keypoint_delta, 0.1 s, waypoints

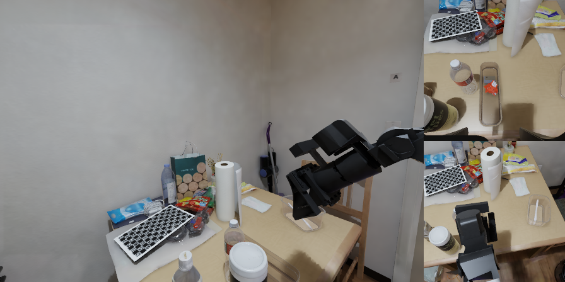R 233 255 409, -44 66 61, 81 -1 59, 73. Camera 525, -1 14 99, 100 4 0

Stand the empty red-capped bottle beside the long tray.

R501497502496498502505498505
